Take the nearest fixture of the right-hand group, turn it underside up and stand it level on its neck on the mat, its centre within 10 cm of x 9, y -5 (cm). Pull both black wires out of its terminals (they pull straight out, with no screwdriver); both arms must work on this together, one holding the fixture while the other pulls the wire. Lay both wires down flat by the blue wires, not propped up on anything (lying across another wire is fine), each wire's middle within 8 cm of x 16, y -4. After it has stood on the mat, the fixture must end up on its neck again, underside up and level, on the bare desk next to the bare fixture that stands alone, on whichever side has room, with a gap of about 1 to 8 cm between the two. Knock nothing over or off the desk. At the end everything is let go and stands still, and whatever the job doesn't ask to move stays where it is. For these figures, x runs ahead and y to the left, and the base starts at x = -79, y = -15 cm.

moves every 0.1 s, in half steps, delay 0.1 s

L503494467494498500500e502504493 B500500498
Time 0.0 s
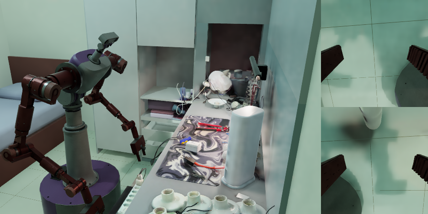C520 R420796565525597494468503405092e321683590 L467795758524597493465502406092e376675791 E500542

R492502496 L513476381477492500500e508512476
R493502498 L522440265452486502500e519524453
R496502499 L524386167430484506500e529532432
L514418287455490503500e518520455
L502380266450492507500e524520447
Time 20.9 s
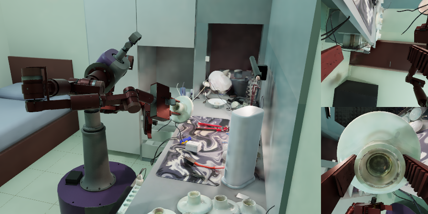C520 R526614580571539559502582443057e391581495 L491669620517515403507401486092e412685752 E500543

R499492506
hold
hold
hold
hold
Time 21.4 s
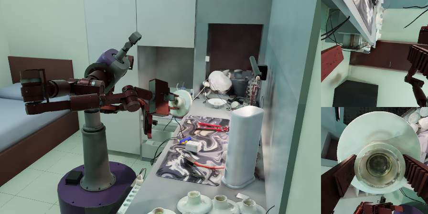C520 R526613581571538560502583445057e391582495 L491669620517515403507401486092e413685752 E500543

L503494494498502500500e512502499
L518478478492504503500e542508494
L536454458485504508500e579512488
L553434443479506512500e615510483
L566418433477508514500e642502478
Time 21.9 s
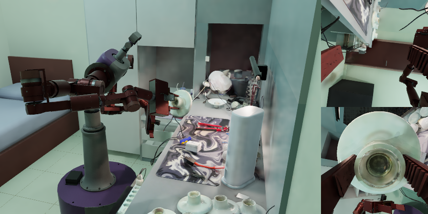C520 R526613581571538560502583445057e391582495 L497662613513507401513401495092e428685750 E500543

L580402432476508517500e660488474
L588392435478508518500e666470473
L595388440480506522500e664454474
L595384448480504522500e654440477
L590388459484502520500e637434478
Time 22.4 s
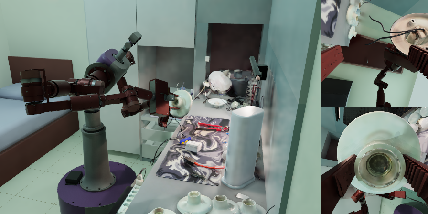C520 R526613581571538560502583445057e391582495 L520635597508488401533407514092e465678744 E500543

L579400468488502517500e611434481
L560420478491502513500e581444486
L537450488495500509500e547464491
L514480495e518486496
hold
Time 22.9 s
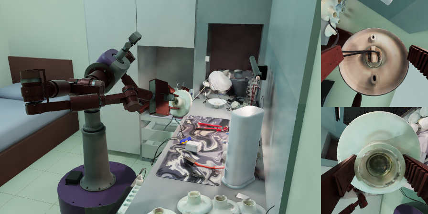C520 R526613581571538560502583445057e391582495 L533617592509482402542412520092e486667740 E500543

hold
hold
hold
L493500495498500502460
L485500489498502504460
L481500488498502504471e521488512
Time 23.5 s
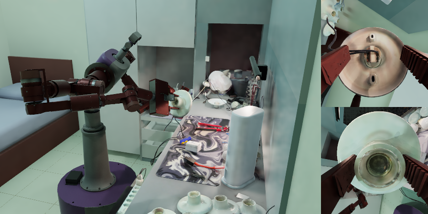C520 R526613581571538560502583445057e391582495 L532617591508481402544412520057e486666740 E500543

L483498488498500504486e532484519
L491500495500500502494
L493494495
L491494491e521486506
L489494489e525482508
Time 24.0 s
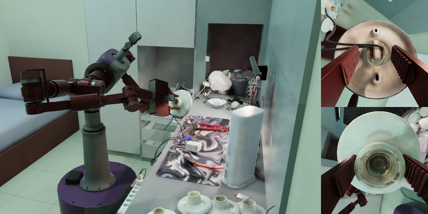C520 R526613581571538560502583445057e391582495 L528617588508481402548415521044e489664741 E500543

L491492491
L495494490
L495496490
L497498490e520482504
L501500492e531476509
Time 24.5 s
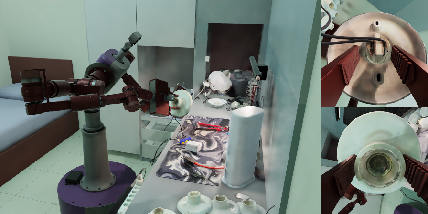C520 R526613580571538560502583444057e391582495 L527615586509480402547414521044e492662741 E500543

L501500494
L504500496
L506502495
L506502495
L504502496e523480508
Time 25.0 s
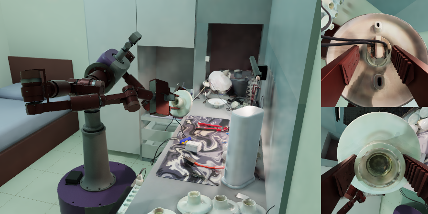C520 R527612580571538559502583444057e391582495 L528616584509481402547414521044e496658742 E500543

L504502496e523480508
L504502496
L504500498
L504500498
L504502496
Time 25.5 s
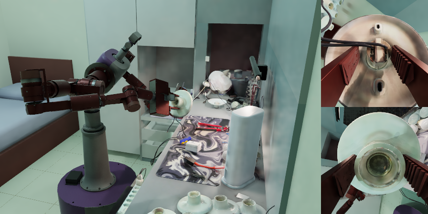C520 R527612580571538559502583444057e391582495 L528616583509481402547414521044e500655743 E500543

L502502496
L502502498
L504502498
L504502496
L504502496
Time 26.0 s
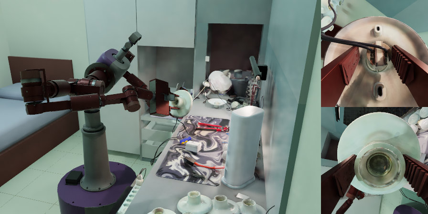C520 R527612580571538559502583444057e391582495 L529616582509481402546414521044e502652743 E500543

L502502498
L502500498
Le510488503
Le510490503
Le508490503
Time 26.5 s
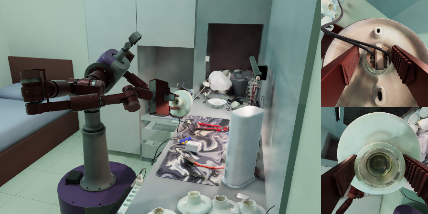C520 R527612580571538559502583444057e391582495 L530616582509481402547414521044e504650744 E500543

Le508492503
Le508492503
Le508492503
L504498498e510486503
L508492497e514480501
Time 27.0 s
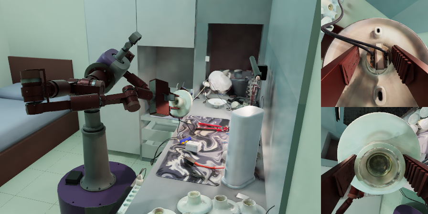C520 R527612580571538559502583444057e391582495 L530616582509481402546414521044e504650744 E500543

L506494497500500500460
L502498500500500500460
L500500500500500500467
L500500500500500500467
L500500500500500500467
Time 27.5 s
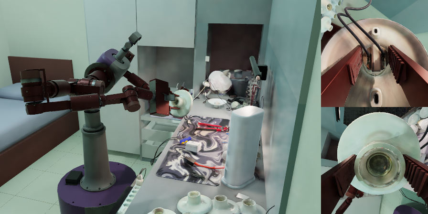C520 R527612580571538559502583444057e391582495 L531615581509481402547414521034e505648743 E500543

hold
hold
hold
hold
R500500500500502500526
R500500500500502500526
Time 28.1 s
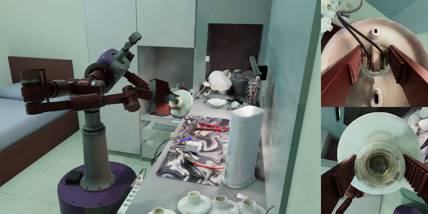C520 R527612580571538559502583445064e391583495 L531615581508481402547414521034e505648743 E500543

R500500500500500500518
hold
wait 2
R493494495
R487488489
R485484485
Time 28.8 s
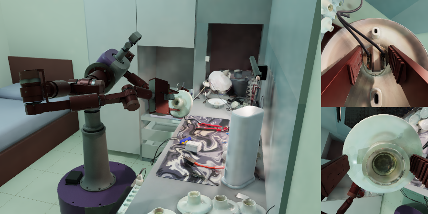C520 R526611579571538559502583444082e389584495 L531616581509481402547414520034e505648744 E500543

R485482485
R485482485
R485482485
R483482486
R483482486
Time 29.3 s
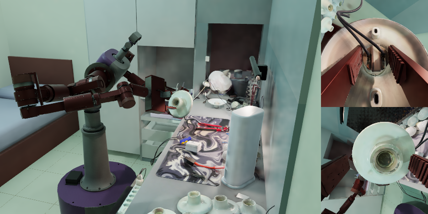C520 R521606576571537559502584445082e384587496 L531616581509481402547414520034e505648744 E500543

R487486487500500498460
R491490491500500500460
R491490493500500500460
R491492493500500500469
R495496494500500500484e492488505
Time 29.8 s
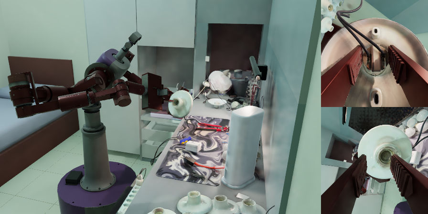C520 R518603573572537559502584445021e380586497 L531616581509481402547414520034e505648744 E500543

R500498498500500500495e496488502
hold
hold
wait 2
L500502500e506494503
L506506499502500496490e506492503
